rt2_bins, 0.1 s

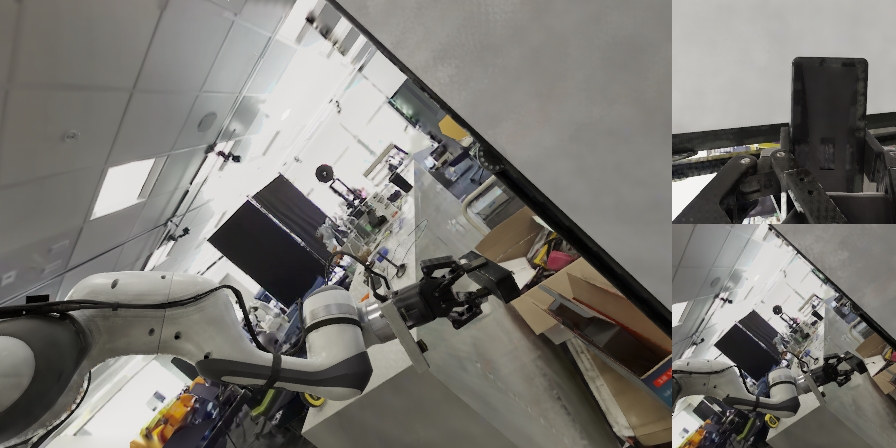R 649 -85 89, 57 -76 -32, -21 24 -95, 49. Camera 294 -439 383, 55 83 -7, 52 -41 -75

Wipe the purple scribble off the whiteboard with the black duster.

0 121 146 131 134 135 127 230
